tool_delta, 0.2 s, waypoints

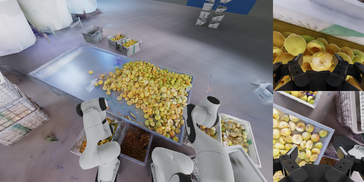R 455 828 363, -1 100 0, -5 0 -100, 85. L -301 1343 433, 3 100 -8, -3 -8 -100, 67. Camera 1545, 2 76 64, 100 -2 0

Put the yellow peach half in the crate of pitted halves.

R500500500 L501502498499500500499
